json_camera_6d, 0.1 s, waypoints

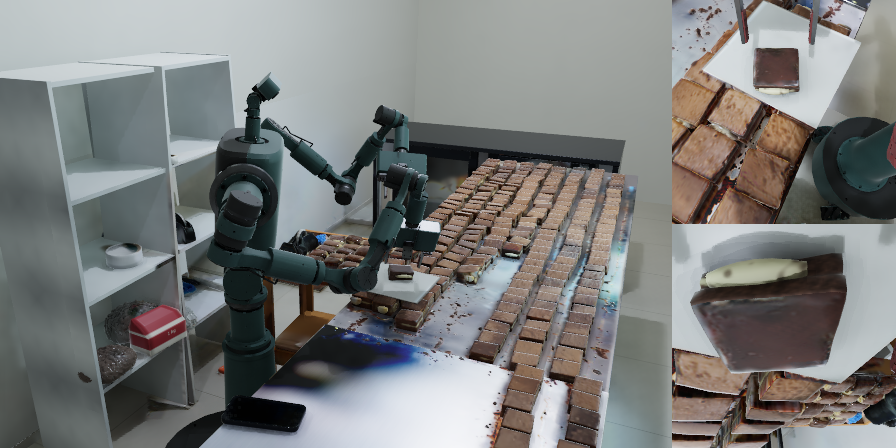R 188 104 1773, -10 73 68, -99 -13 0, 84. L 197 -88 1916, -6 87 -48, -100 -8 -2, 83. Base. Camera 800, 0 -94 -34
{"right": {"position": [0.188, 0.104, 1.773], "rotation": [-0.087, 0.672, -0.735, -0.991, -0.131, -0.002], "gripper": 0.084}, "left": {"position": [0.197, -0.088, 1.916], "rotation": [0.061, -0.481, -0.875, -0.996, -0.085, -0.023], "gripper": 0.083}, "base": [0.000, 0.000, 0.000]}

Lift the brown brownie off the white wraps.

{"right": {"position": [0.190, 0.105, 1.774], "rotation": [-0.087, 0.672, -0.735, -0.991, -0.131, -0.002], "gripper": 0.083}, "left": {"position": [0.197, -0.088, 1.916], "rotation": [0.059, -0.467, -0.882, -0.996, -0.087, -0.021], "gripper": 0.083}, "base": [0.000, 0.000, 0.000]}
